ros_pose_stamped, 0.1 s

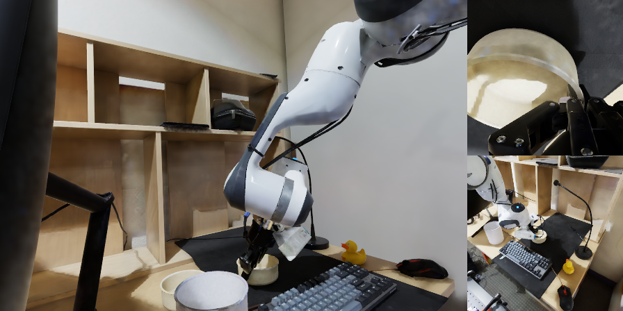R 638 85 35, 43 15 -89, -39 92 -3, 6. Camera 111 450 331, 84 -54 5, -54 -84 -5
pose: {position: {x: 0.6384, y: 0.0849, z: 0.0351}, orientation: {x: -0.198, y: 0.953, z: 0.029, w: 0.230}}
gripper: {position: 0.0058}

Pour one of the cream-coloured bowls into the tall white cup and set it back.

pose: {position: {x: 0.6442, y: 0.0828, z: 0.0350}, orientation: {x: -0.196, y: 0.951, z: 0.021, w: 0.237}}
gripper: {position: 0.0000}
